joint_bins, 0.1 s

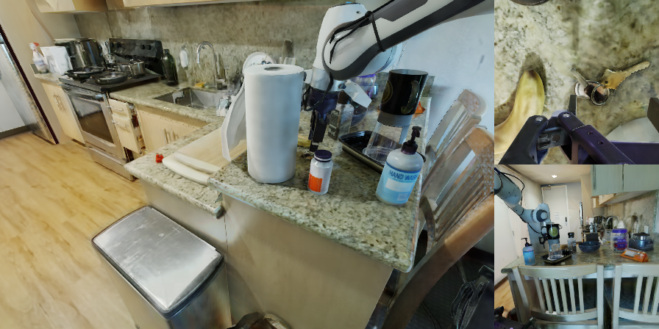R joints 8 20 -5 -103 6 127 -44, 660 52 55, 7 4 -100, -68 73 -2, 72. Camera 263 586 383, 69 -50 -53, -60 -80 -2

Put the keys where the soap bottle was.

128 131 128 128 128 130 129 211
